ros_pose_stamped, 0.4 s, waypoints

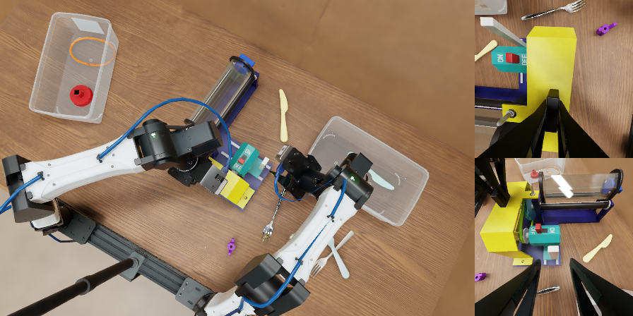R 416 -220 163, 7 74 -67, 99 -10 -1, 44. L 311 -56 168, 2 -27 -96, -100 8 -4, 15. Camera 271 -180 959, 14 8 -99, 49 -87 0
right_pose: {position: {x: 0.4159, y: -0.2204, z: 0.1633}, orientation: {x: -0.679, y: -0.610, z: -0.300, w: 0.278}}
right_gripper: {position: 0.0438}
left_pose: {position: {x: 0.3109, y: -0.0564, z: 0.1681}, orientation: {x: 0.671, y: -0.729, z: 0.107, w: 0.088}}
left_gripper: {position: 0.0147}

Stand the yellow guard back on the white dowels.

right_pose: {position: {x: 0.4160, y: -0.2205, z: 0.1634}, orientation: {x: -0.679, y: -0.610, z: -0.300, w: 0.278}}
right_gripper: {position: 0.0449}
left_pose: {position: {x: 0.3137, y: -0.0575, z: 0.1563}, orientation: {x: 0.673, y: -0.727, z: 0.102, w: 0.090}}
left_gripper: {position: 0.0127}
